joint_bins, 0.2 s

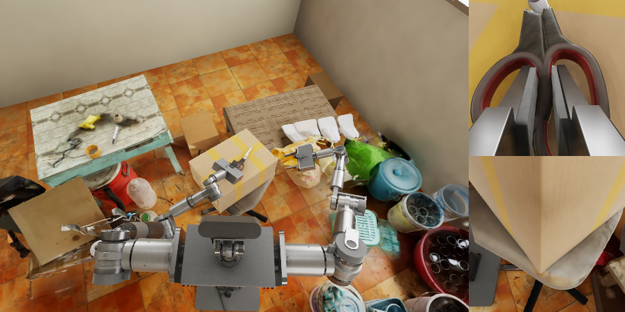R joints 151 -66 -98 -18 74 103 -108, 583 -326 151, 0 85 -52, 100 -1 -2, 79. L joints -104 -102 153 -102 15 75 -27, 520 -32 202, 61 -46 -65, -61 -80 0, 8. Camera -92 -6 1440, 48 0 -88, 3 -100 2

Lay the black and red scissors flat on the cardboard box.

128 128 128 128 128 128 128 255 129 128 128 129 128 127 128 0
